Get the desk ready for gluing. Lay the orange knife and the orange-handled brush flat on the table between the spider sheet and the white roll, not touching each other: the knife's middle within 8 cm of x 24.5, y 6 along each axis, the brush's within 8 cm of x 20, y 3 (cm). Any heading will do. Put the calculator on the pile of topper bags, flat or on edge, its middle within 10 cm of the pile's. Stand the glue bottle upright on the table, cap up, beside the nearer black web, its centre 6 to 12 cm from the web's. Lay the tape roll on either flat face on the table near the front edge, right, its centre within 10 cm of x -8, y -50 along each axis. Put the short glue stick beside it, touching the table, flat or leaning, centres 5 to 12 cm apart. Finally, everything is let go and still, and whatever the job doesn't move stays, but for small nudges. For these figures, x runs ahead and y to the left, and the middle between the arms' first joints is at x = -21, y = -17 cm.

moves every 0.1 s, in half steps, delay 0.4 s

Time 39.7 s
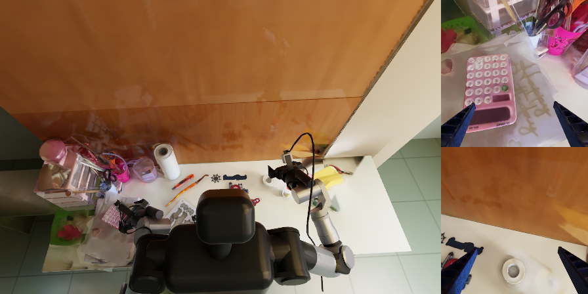C558 R567776398474555579595499532103e602751284 L382787342432558545555500584102e416767252

hold
hold
hold
R510508489
R519516478
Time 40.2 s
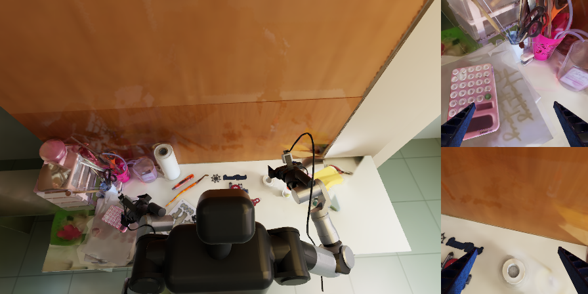C558 R567776398474555579595499532103e602751282 L383786345432556547557500582102e417769255

R540534455498500500494
R557548435496500499494
R573560423496502499493
R577562419496504499495
R572558427494504499494
R561548437
R542532457
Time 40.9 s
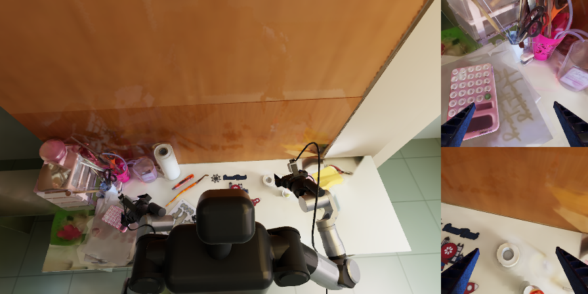C558 R577784386473556578594499533096e603748269 L383786345432556547557500582102e417769255

R528522473
R513508490
R506504497
hold
hold
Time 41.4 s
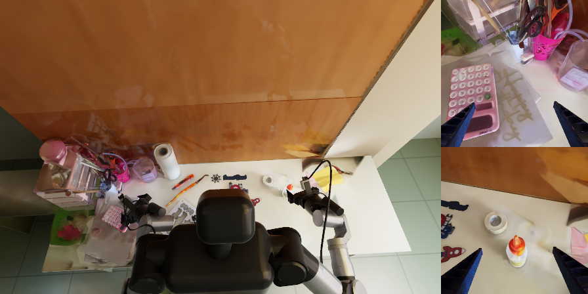C558 R590795372474558577595499532091e601743254 L383786345432556547557500582102e417769255

R499508504
R497518506
R492538513500500500493
R491554521498500500493
R487566522498500502490
R487568524500500502493
